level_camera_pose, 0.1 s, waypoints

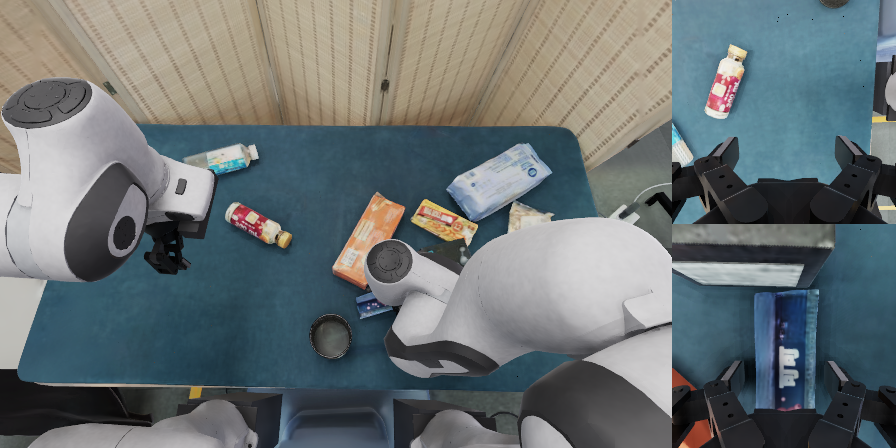R 125 848 175, 17 99 4, 27 -1 -96, 70. L -254 564 215, -2 100 0, -8 0 -100, 85. Camera 867, -2 92 39, 100 2 0
R531712294517599504527499404070 L436641304498600500492500400085

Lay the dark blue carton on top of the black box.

R532712294516599504527499404070
